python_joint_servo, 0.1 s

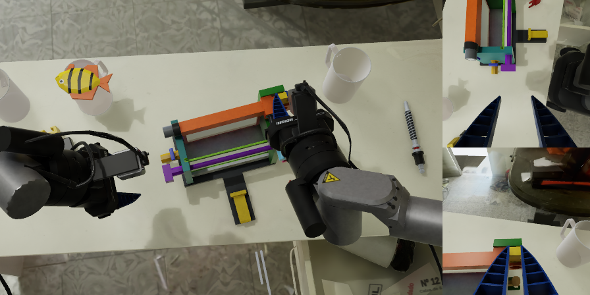R joints -59 -52 79 -109 4 55 2, 518 -81 164, 83 25 -50, 28 -96 -1, 16. L joints -25 78 -27 -117 90 61 128, 342 201 182, 15 -48 -87, -96 -29 0, 45. Camera 138 31 1125, 28 1 -96, 2 -100 0
right.servo_j([-1.038, -0.900, 1.381, -1.902, 0.076, 0.958, 0.032])
right.gripper.move(0.016)
left.servo_j([-0.444, 1.355, -0.470, -2.043, 1.579, 1.068, 2.238])
left.gripper.move(0.045)

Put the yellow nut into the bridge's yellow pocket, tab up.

right.servo_j([-1.035, -0.900, 1.383, -1.901, 0.077, 0.953, 0.032])
right.gripper.move(0.000)
